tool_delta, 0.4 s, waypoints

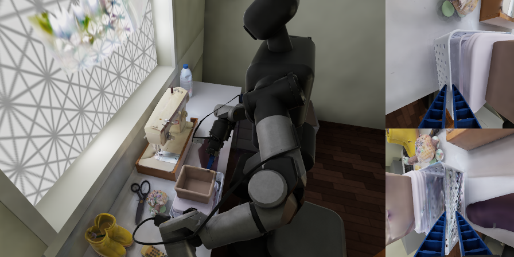R 67 802 626, -35 69 -63, 19 72 67, 17. L 3 795 386, 11 81 58, 21 -59 78, 10. Camera 901, 0 66 75, 100 0 0

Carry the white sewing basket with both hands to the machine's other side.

R500480521503500499483 L506480489500500500490
